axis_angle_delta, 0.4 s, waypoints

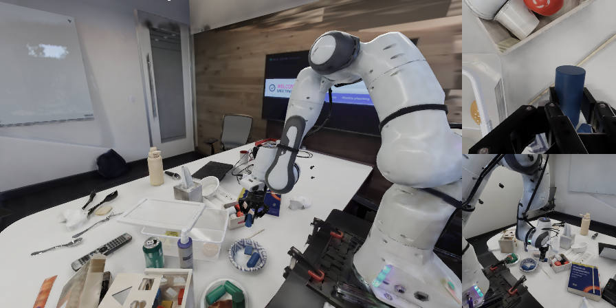R 454 -16 103, 12 14 -98, -83 -52 -18, 29. Camera 78 553 654, 62 -71 -34, -75 -67 3

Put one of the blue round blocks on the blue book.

position: 9.5 -14.5 0.5; rotation: -0.30 0.64 -0.71 9.9; gripper: 0.0
